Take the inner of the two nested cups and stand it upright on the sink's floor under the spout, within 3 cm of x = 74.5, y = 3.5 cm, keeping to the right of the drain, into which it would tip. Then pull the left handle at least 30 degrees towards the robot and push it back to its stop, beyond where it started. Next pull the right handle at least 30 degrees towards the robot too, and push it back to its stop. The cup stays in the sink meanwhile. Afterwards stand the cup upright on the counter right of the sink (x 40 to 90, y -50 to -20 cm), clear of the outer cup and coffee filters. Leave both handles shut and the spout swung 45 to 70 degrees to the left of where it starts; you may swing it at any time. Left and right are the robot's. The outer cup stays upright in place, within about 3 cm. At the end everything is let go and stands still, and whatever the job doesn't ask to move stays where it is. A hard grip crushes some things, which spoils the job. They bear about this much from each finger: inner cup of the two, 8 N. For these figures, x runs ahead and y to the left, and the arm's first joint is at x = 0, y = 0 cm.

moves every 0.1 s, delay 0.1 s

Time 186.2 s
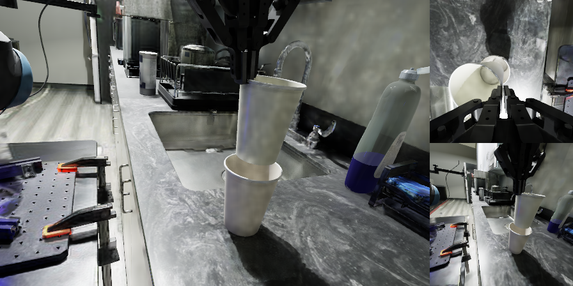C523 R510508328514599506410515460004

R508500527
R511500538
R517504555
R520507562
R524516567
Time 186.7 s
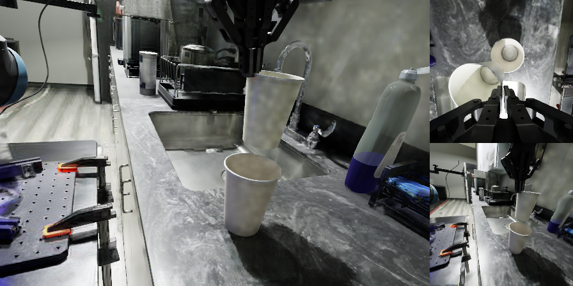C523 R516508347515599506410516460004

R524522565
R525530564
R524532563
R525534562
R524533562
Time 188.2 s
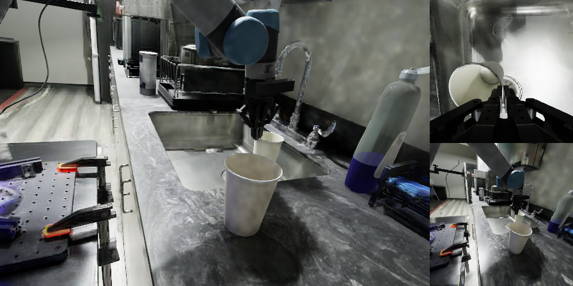C523 R537562414515599506410516460004

R497538500
R497529499
R497520499
R497518499
R497513499
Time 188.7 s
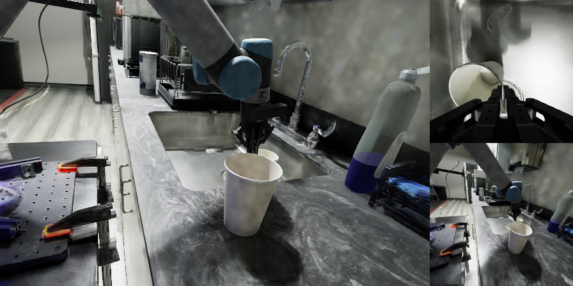C523 R537575415515599506410516460004

R497509498
R497506498
R497506499
R498505499
R498505499
R498504499
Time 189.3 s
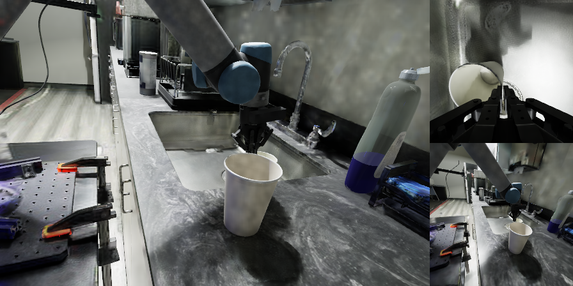C523 R537577415515599506410516460004

R499503499
hold
hold
hold
hold
R500500499500500500520
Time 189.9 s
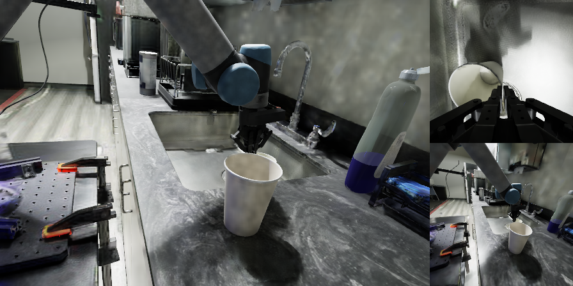C523 R536577415514599506410515460004

R500500499500500500520
R500494500500500500519
R500488500500500500506
R498471500
R498457500
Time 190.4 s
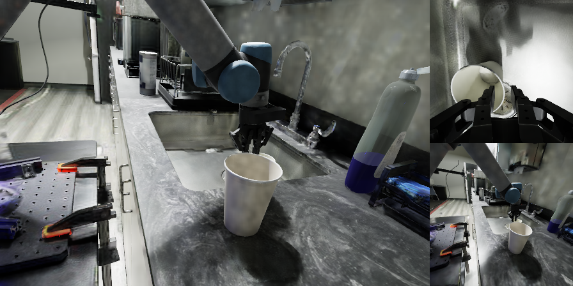C523 R536575415513599506410515460024

R496439503
R495432507
R491434517502499497518
R490442526503498495518
R485453542505496491518
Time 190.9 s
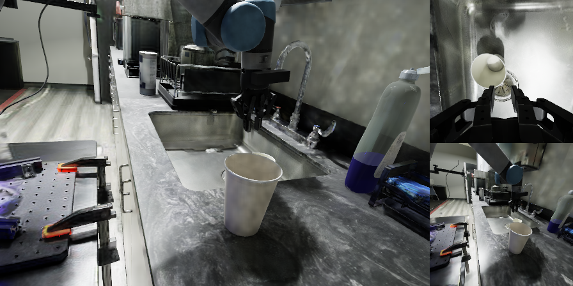C523 R533550419515599507410517459037

R482457552506495489505
R481461562507494486500
R483462564508495486500
R494472566508496485500
R504481565509496485500
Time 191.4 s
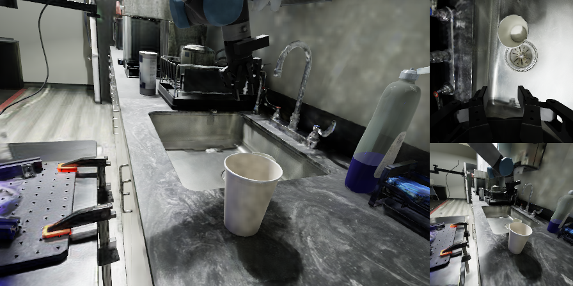C523 R526534444533592519419538455042

R522498564508497485500
R532508561509498485500
R541518557508500486500
R542519554508500487500
R537518546507500490500
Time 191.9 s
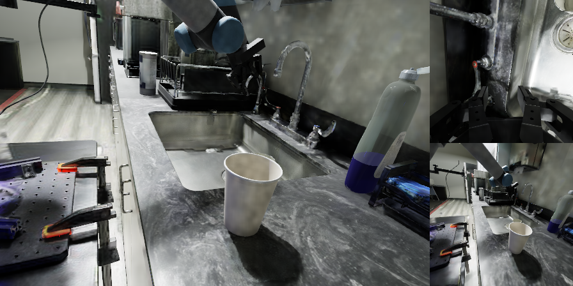C523 R541538471552580530432561460042

R531515539506500491500
R520509526504500494500
R513505519503500495500
R505501509
R501500506
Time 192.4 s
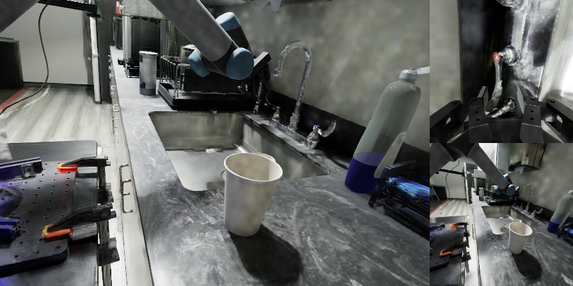C523 R551543482560572535438569464042

R499498502
R499498502
hold
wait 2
R508509506500500500492
R517518512499500500492
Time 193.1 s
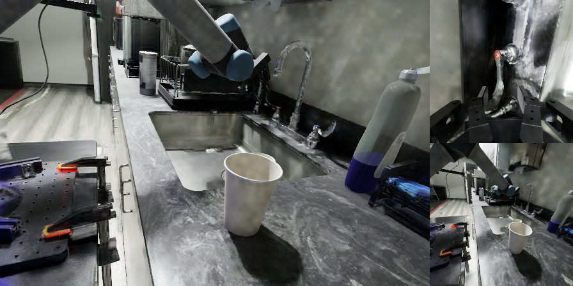C523 R551543482560572535438570464042

R525529516499500500492
R527533516
R523530513
R518524510
R507514503
